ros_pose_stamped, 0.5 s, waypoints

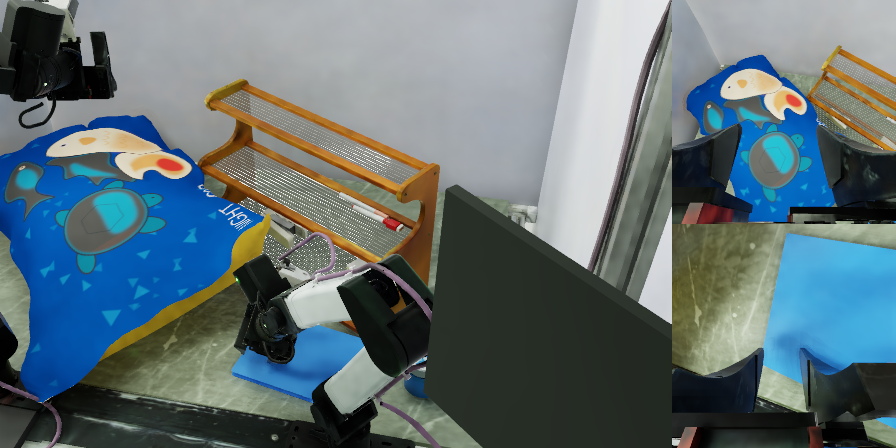R 159 -111 38, 54 34 -77, 9 -93 -35, 43. L 296 199 456, 95 10 -30, 13 -99 5, 88. Camera -710 -437 1030, 77 17 -61, 21 -98 0
right_pose: {position: {x: 0.1595, y: -0.1113, z: 0.0380}, orientation: {x: -0.941, y: 0.007, z: -0.284, w: 0.183}}
right_gripper: {position: 0.0426}
left_pose: {position: {x: 0.2956, y: 0.1991, z: 0.4564}, orientation: {x: -0.805, y: -0.067, z: -0.589, w: 0.016}}
left_gripper: {position: 0.0876}

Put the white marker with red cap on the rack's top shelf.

right_pose: {position: {x: 0.1825, y: -0.1054, z: 0.0595}, orientation: {x: -0.872, y: -0.214, z: -0.345, w: 0.275}}
right_gripper: {position: 0.0619}
left_pose: {position: {x: 0.2956, y: 0.1994, z: 0.4566}, orientation: {x: -0.805, y: -0.067, z: -0.590, w: 0.016}}
